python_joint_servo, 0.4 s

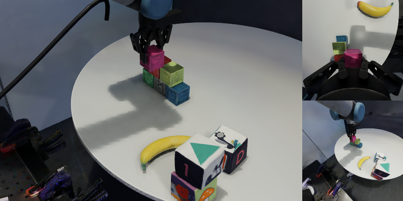R joints -185 -64 96 -122 -90 88, 624 86 160, 0 0 -100, -100 4 0, 45. Camera 40 -646 719, 49 62 -62, 78 -62 0
arm.servo_j([-3.220, -1.123, 1.682, -2.125, -1.570, 1.528])
arm.gripper.move(0.045)

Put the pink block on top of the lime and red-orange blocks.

arm.servo_j([-3.212, -1.057, 1.556, -2.065, -1.570, 1.509])
arm.gripper.move(0.005)
